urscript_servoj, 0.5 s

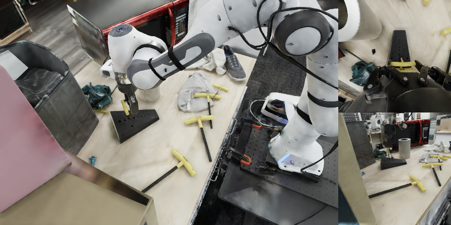R joints 12 25 5 -100 -1 126 -32, 635 193 108, 2 3 -100, -74 67 1, 79. Camera 246 659 824, 26 -56 -79, -90 -43 0
servoj([0.2147, 0.4323, 0.0819, -1.7535, -0.0123, 2.2064, -0.5564])
rq_move(14)

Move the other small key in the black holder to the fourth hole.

servoj([0.2165, 0.4567, 0.0805, -1.7347, -0.0162, 2.2071, -0.5550])
rq_move(46)
